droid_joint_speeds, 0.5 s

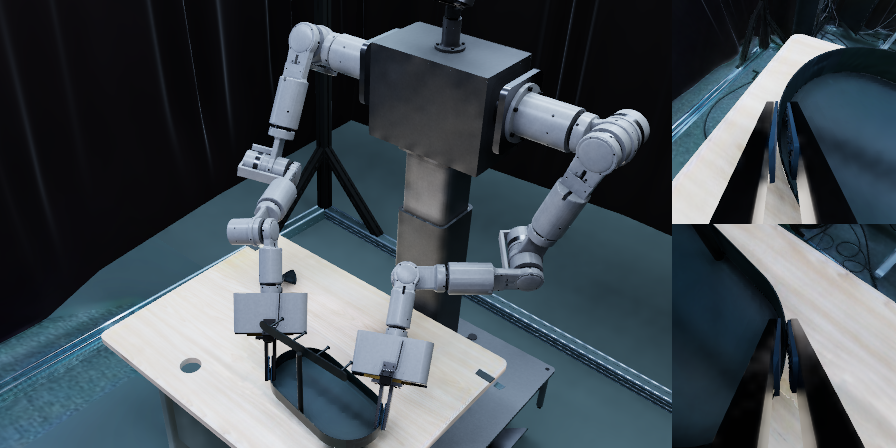R joints -61 96 64 -63 20 55 -19, 554 -33 64, 46 41 -79, 66 -75 -1, 4. L joints -89 -110 139 -74 62 80 -83, 496 232 59, 68 35 -65, 45 -89 -1, 6. Torso joints 156. Base. Camera 1345 862 1276, -62 -55 -56, -66 75 0

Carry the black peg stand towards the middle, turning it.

[0.02, -0.01, -0.01, -0.12, -0.01, 0.12, 0.05, 1.00, -0.04, 0.05, 0.11, -0.12, -0.10, 0.14, 0.04, 1.00, 0.000, 0.000, 0.000, 0.000]
